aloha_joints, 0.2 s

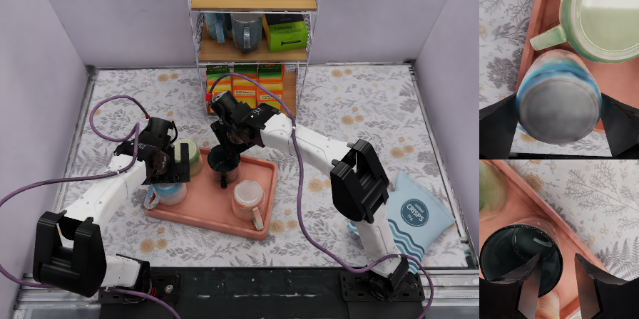R joints 47 122 106 -43 8 14, 355 60 111, 46 28 -84, 53 -85 0, 36. L joints -16 77 53 -41 -8 -17, 271 243 95, 43 3 -90, 6 -100 -1, 86. Camera -185 26 975, 50 2 -86, 0 -100 -3
[-0.276, 1.342, 0.919, -0.723, -0.137, -0.293, 0.95, 0.829, 2.127, 1.852, -0.746, 0.143, 0.236, 0.39]

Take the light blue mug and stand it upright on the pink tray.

[-0.268, 1.327, 1.062, -0.890, -0.131, -0.287, 0.50, 0.818, 1.980, 1.842, -0.780, 0.098, 0.236, 0.39]
